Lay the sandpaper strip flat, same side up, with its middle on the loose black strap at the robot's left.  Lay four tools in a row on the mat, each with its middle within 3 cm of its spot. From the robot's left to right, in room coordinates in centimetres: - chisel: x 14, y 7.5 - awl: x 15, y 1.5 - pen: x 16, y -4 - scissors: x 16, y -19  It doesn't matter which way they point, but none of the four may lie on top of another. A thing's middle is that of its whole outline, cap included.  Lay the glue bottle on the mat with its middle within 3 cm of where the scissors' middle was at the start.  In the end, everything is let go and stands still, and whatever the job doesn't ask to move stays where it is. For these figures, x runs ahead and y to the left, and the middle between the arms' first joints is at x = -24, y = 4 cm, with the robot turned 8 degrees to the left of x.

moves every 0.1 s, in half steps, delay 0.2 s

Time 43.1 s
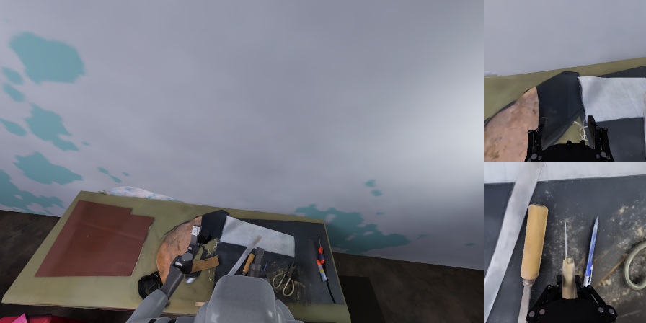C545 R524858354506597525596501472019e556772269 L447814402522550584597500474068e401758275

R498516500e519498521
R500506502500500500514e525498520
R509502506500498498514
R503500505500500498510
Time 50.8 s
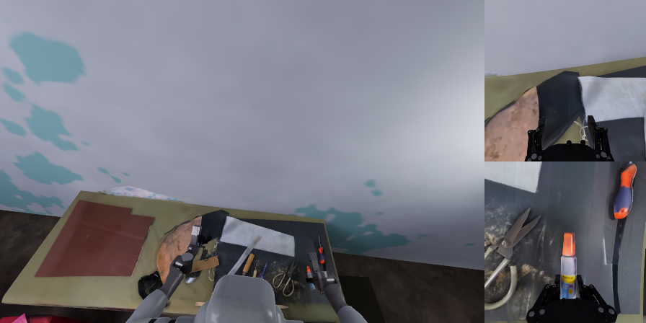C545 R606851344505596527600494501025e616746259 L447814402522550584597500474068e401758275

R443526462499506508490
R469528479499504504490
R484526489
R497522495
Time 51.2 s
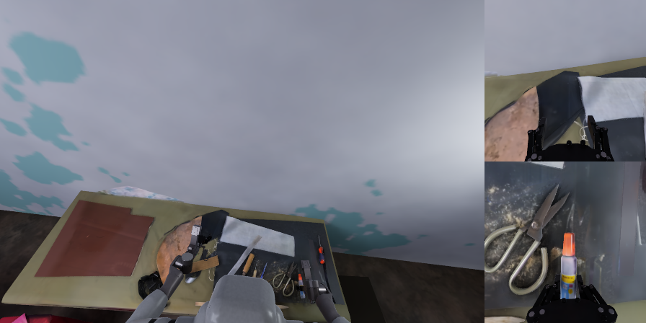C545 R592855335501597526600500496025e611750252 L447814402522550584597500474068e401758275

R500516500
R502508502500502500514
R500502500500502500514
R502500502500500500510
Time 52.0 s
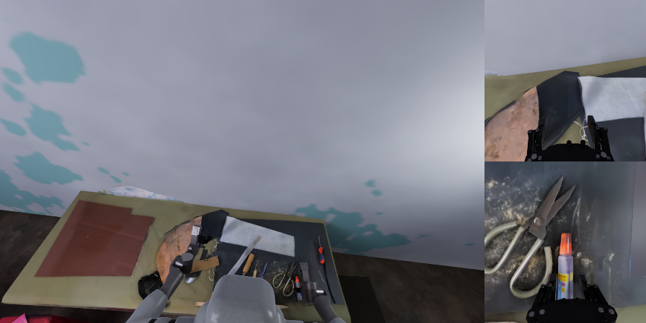C545 R591859334501597526600500495037e609752252 L447814402522550584597500474068e401758275

hold
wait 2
R500486500
R498472500
R492456509502502500505
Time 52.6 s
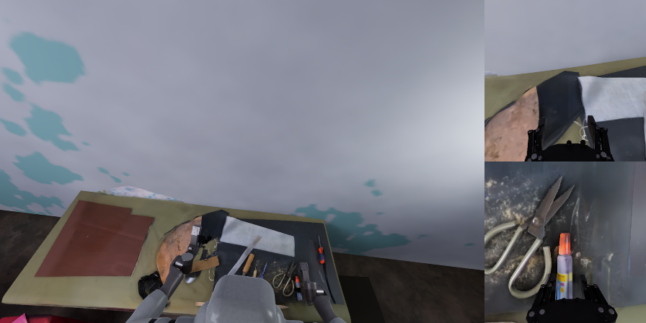C545 R591859334501597525600500495037e609752252 L447814402522550584597500474068e401758275

R488448514504502501505
R480434525506502501510
R477428531506504501508
R469424542508504501514
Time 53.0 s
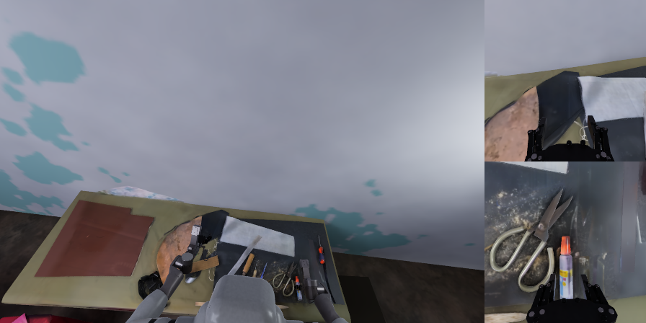C545 R590850336502596526600499494042e610750250 L447814402522550584597500474068e401758275

R462426545508504501511
R462434547510504502514
R467442543510504502509
R474456534506504503510
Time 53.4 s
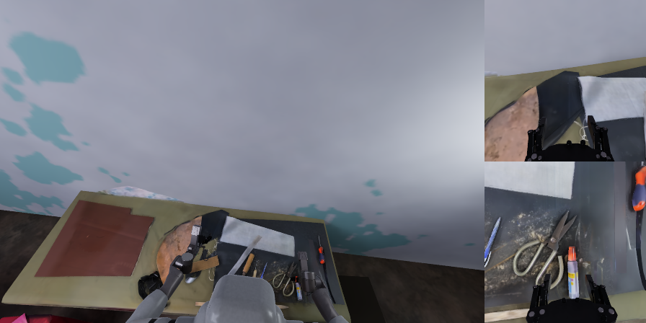C545 R585836343504595530600499491059e608752251 L447814402522550584597500474068e401758275

R477464529506504503506e503502521
R487478518e512494516
R495490507
R498498502
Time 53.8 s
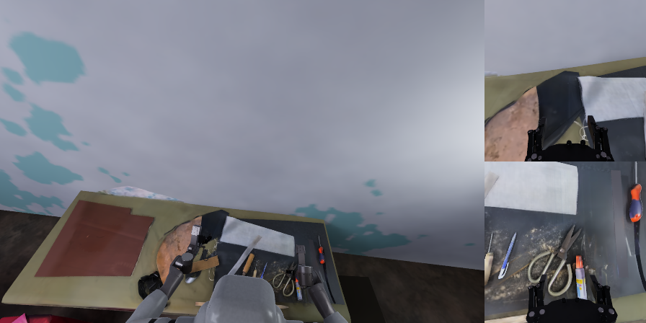C545 R580827349504594534599500488070e606755253 L447814402522550584597500474068e401758275

hold
hold
hold
hold
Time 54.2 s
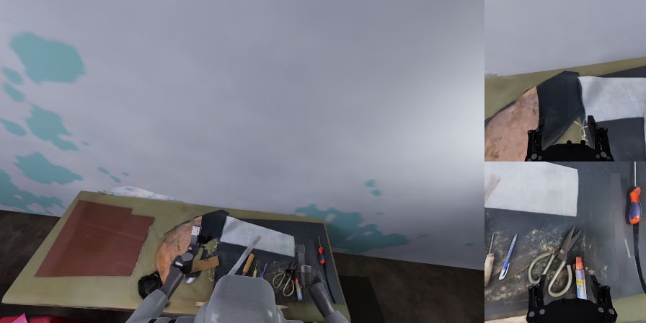C545 R581827349504594534599500488070e606754254 L447814402522550584597500474068e401758275

hold
hold
hold
hold
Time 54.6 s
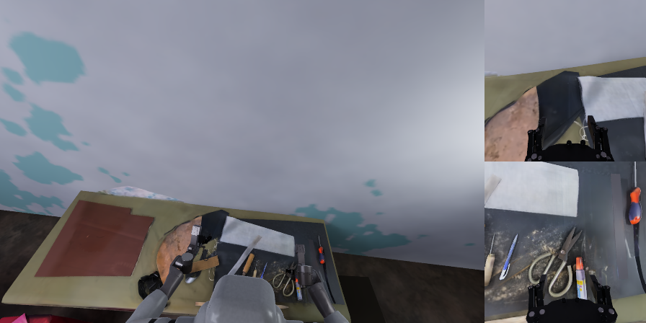C545 R580827350504594534599500488070e606754254 L447814402522550584597500474068e401758275

hold
hold
hold
hold
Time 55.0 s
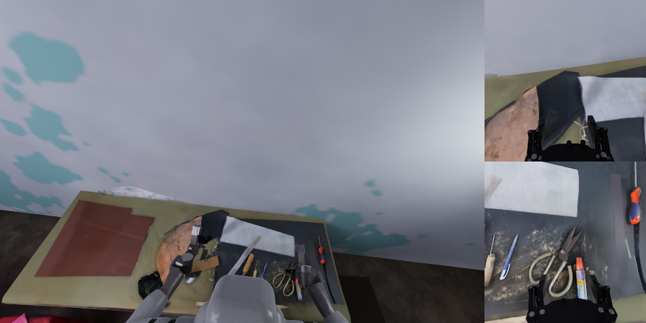C545 R580827350504594534599500488070e606754254 L447814402522550584597500474068e401758275

done
